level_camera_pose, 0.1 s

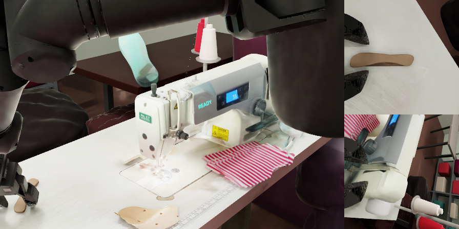R 382 324 1194, -77 57 28, 33 -2 94, 33. L -359 562 785, -2 84 54, 100 0 4, 51. Camera 570, 0 39 92, 100 0 0
R595581549423557528533498594033 L410641446498584554600500504051

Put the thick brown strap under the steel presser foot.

R595581548423557528533498594032 L410641446498584554600500504050
